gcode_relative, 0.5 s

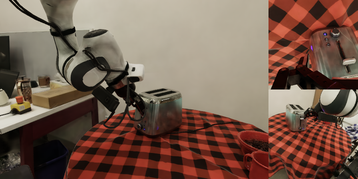R 560 116 152, 55 8 -83, 13 98 17, 88. Camera 131 -307 390, 68 70 -24, 72 -70 1

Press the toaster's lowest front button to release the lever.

G91 G1 X-0.8 Y-0.4 Z0.5 A-0.2 B0.2 C0.1 S87.6
